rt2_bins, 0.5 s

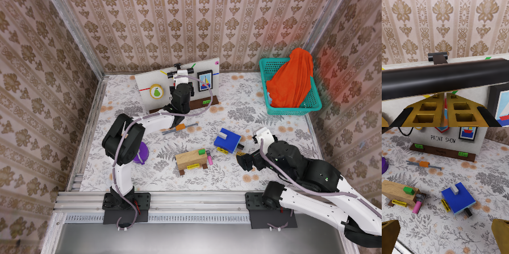R 141 -190 258, 68 44 -59, 53 -85 -1, 93. L 498 70 226, 99 8 -12, 8 -100 1, 0. Camera -165 4 949, 49 2 -87, 0 -100 -3

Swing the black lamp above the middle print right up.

0 128 128 128 128 128 128 0 146 132 166 129 129 128 255
